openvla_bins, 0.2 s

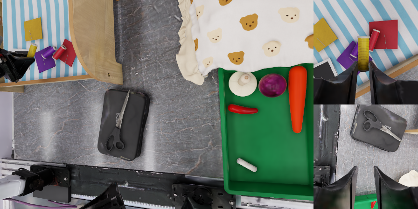R -101 207 464, -34 -18 92, -26 -92 -28, 29. L -402 -145 617, 44 -69 57, 87 49 -8, 19. Camera 675, -29 0 -96

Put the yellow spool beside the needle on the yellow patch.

128 129 128 128 128 128 87 115 114 134 111 132 106 20
